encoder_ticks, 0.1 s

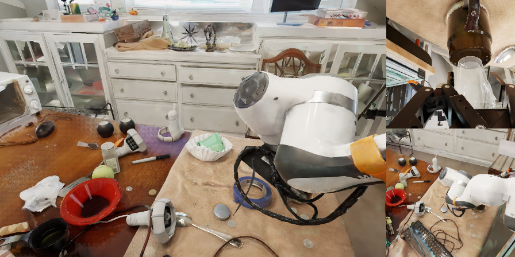R joints -84 -47 102 -139 14 116 118, 366 -17 128, -35 -59 -73, 87 -50 -1, 47. Camera 383 528 511, 44 -73 -52, -85 -52 0
1089,1516,3207,470,2207,3370,3395,47

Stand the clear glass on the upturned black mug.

1089,1516,3207,470,2207,3371,3395,13
